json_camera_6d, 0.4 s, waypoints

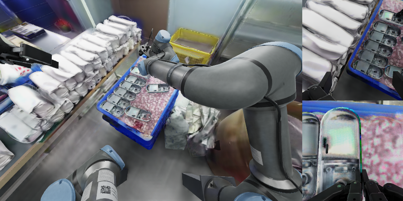R -41 -240 835, -36 31 88, 40 -80 45, 4. L -341 -112 344, 6 2 100, 100 3 -6, 88. Camera 654, -3 -49 -87
{"right": {"position": [-0.041, -0.240, 0.835], "rotation": [-0.846, -0.509, -0.161, 0.398, -0.801, 0.447], "gripper": 0.004}, "left": {"position": [-0.341, -0.112, 0.344], "rotation": [0.027, -0.999, 0.021, 0.998, 0.025, -0.056], "gripper": 0.088}}

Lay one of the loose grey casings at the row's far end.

{"right": {"position": [-0.042, -0.224, 0.854], "rotation": [-0.846, -0.509, -0.159, 0.398, -0.801, 0.448], "gripper": 0.000}, "left": {"position": [-0.341, -0.112, 0.344], "rotation": [0.027, -0.999, 0.021, 0.998, 0.025, -0.056], "gripper": 0.088}}
